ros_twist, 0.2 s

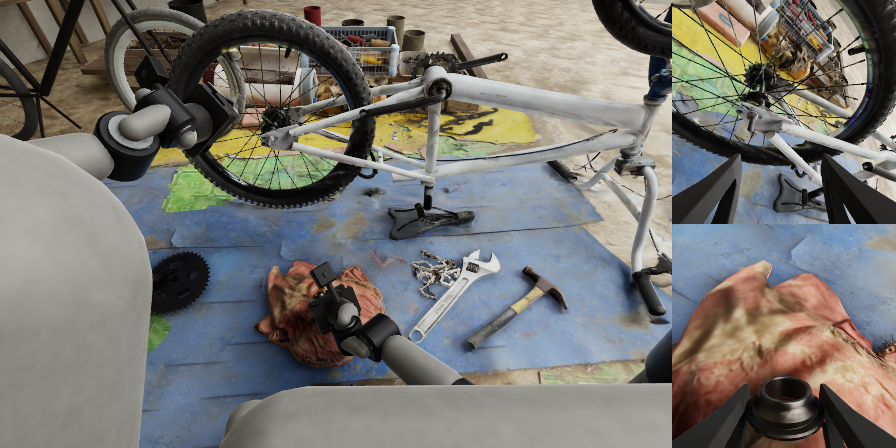R 485 102 77, 67 46 -58, 57 -82 1, 43. L 619 261 478, 93 -17 -33, 10 -74 67, 50. Base. Camera 63 58 763, 70 1 -72, 0 -100 -1

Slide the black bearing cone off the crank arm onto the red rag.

right_twist: {linear: {x: 0.000, y: 0.000, z: 0.000}, angular: {x: 0.00, y: 0.00, z: 0.00}}
right_gripper: {position: 0.038}
left_twist: {linear: {x: 0.000, y: 0.000, z: 0.000}, angular: {x: 0.00, y: 0.00, z: 0.00}}
left_gripper: {position: 0.050}
cmd_vel: {linear: {x: 0.000, y: 0.000}, angular: {z: 0.00}}
